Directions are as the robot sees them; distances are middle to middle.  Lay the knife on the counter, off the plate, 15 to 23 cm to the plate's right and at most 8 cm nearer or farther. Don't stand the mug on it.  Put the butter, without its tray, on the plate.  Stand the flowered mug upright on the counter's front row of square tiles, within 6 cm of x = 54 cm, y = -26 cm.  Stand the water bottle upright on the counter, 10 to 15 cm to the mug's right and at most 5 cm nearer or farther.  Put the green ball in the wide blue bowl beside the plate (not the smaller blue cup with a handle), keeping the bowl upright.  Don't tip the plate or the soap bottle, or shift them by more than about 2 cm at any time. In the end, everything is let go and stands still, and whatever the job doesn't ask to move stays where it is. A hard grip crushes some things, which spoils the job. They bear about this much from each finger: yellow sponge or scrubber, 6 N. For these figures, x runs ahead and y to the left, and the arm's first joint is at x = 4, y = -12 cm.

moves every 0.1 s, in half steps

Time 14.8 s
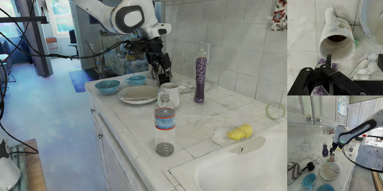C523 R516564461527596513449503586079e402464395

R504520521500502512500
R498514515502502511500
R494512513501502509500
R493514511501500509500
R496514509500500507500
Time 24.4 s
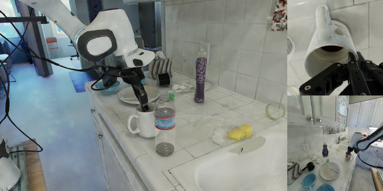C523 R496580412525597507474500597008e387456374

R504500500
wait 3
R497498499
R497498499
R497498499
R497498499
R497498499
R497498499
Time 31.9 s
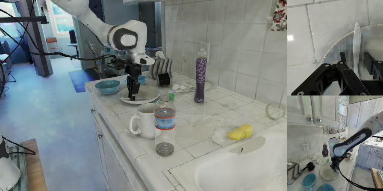C523 R478594469485599494468501595037e406471406

R505514508
R504514507
R501512506
R500508504
R500504504
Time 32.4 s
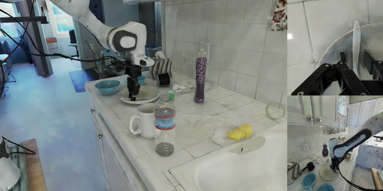C523 R478595470487599495468501595037e407471407

hold
hold
hold
hold
R502498499501500502464
R502498499501500502464
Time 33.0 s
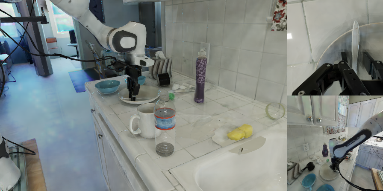C523 R478596470487599495467500595028e407471407

R502498499500500500467
R503498498500500500477
R503498498500500500487
R503498498500500500491
R503498498500500500491
R503498498500500500491
R502498499
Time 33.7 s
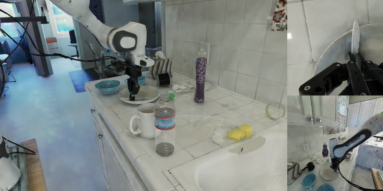C523 R478596470486599495467500594009e407471406

hold
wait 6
R500482500
R500466500
R506450491501498497491
R509442480500494496491
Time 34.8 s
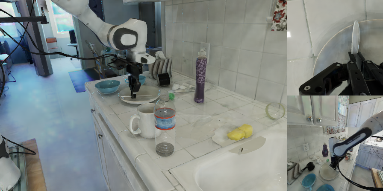C523 R480592471488599497467499594009e406470405

R530438453502486492491
R551438428501482487491
R571458399502478485491
R582480382502478485491
R581512385500480486491
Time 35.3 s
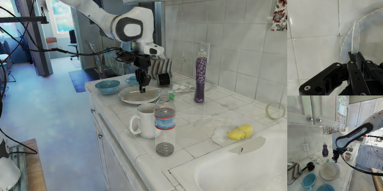C523 R494582458495600501458497591009e406467399

R577538393500482488491
R563552413498484489491
R556558432499486491491
R539560457497490492491
R526560474499492494491
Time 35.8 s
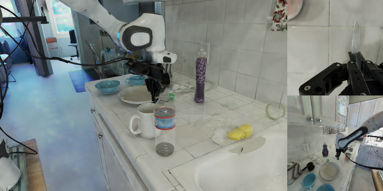C523 R506589443500600501452499588009e410469396

R511554488498494497491
R502548496
R500540500
R498534501
R497528502
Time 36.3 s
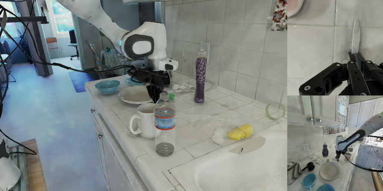C523 R507595442501600500451500587009e413471398

R497524502
R497518502
R495514503
R495512503
R495512503
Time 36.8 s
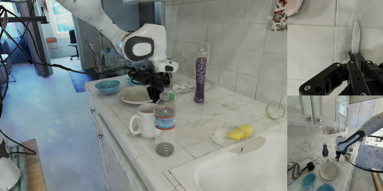C523 R508597442501600500450500587009e413472399

R495512503
R495508503
R497504502
hold
hold
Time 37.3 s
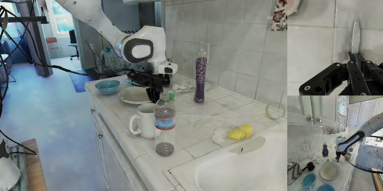C523 R507598442501600501450500587009e414472399

hold
hold
hold
hold
R499498498500500500540
R499498498500500500540
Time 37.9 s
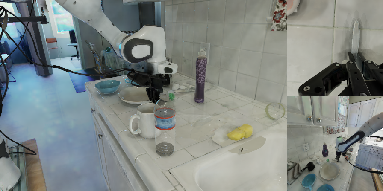C523 R507598442501600501450500587016e414472399

R500498500500500500540
R500498500500500500532
R500498500500500500523
R500498500500500500514
R500498500500500500505
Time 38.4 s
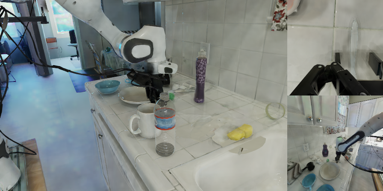C523 R507598442501600501450500587053e413472399

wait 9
R497484499
R497468499
R503456493
R506450487
R527456464
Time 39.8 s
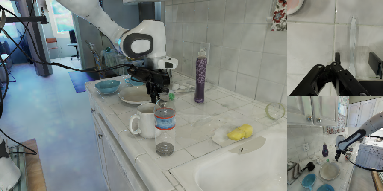C523 R508592442503600502450500587053e412470397

R551462447498498501500
R582468420499498498500
R605472404
R618476395501500497500
R627482397502498496500
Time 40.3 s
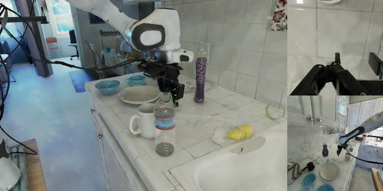C523 R523584426507600503450501586053e415470393

R632490401504498495500
R633494403504496495500
R634496404506496491500
R635496403508496490500
R635496403510496489500
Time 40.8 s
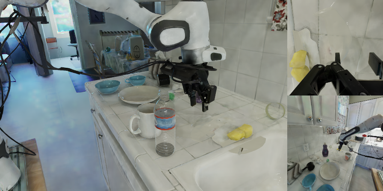C523 R546579406514599507448501586053e424476388

R635498403512494485500
R627502413512494485500
R618506424512494485500
R600512445511496488500
R585518459510496489500
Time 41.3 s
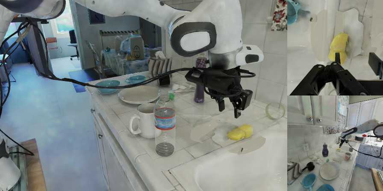C523 R564577389524596514446501584053e433484381

R560520479507498493500
R542518492505498497500
R529516501
R521512503
R517512501
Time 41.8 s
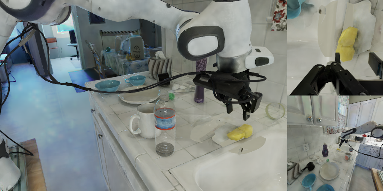C523 R569578388526595516445501584053e436488380

R515512498
R511512495
R507510496
R502506499
hold
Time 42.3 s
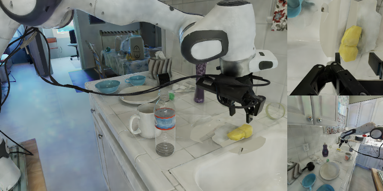C523 R571580387526595517446500584053e438490379

R498498504
R497496502
R496498500
R497498499
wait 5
R497516499
R499534498
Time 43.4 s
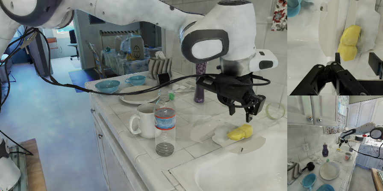C523 R571580387525595517445500584053e438490379

R503554501
R509568504
R515568505
R521560508
R524546508500500493500
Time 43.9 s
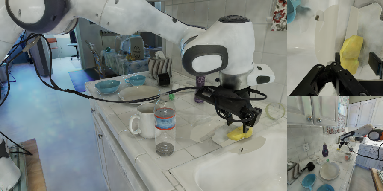C523 R570590388523596516445499584053e441494379

R526536507500500493500
R526526507500500493500
R523522507501500494500
R522518505501500494500
R522516505501500494500
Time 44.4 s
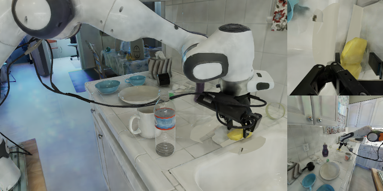C523 R572594389523596516445499584053e442497380

R521512503501500494500
R518508503501500494500
R517506501501500494500
R515504502501500494500
R515504502501500494500
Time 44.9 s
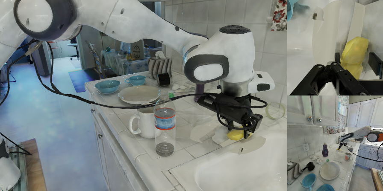C523 R573595389524596517445499583053e443498380

R513504501
R510504501
R504504500
hold
hold
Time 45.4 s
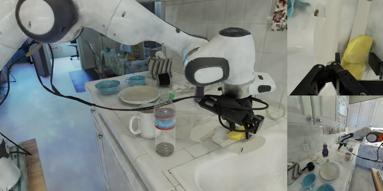C523 R574596389525595517445500584053e444499379

hold
hold
R498498501500500500479
R498498501500500500479
R498498501500500500483
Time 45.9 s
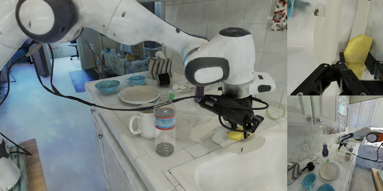C523 R574596389526595517445500583036e444499379

R498498501500500500493
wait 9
R497486499
R497472499
R497448499
R497426499
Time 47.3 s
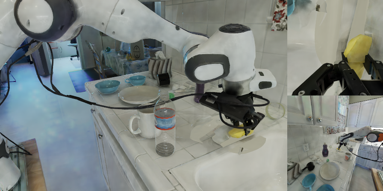C523 R575592389527595517445500583032e443498379

R492424498
R489428497
R489454493497502507500
R489478490497502507500
R491496489496504505500
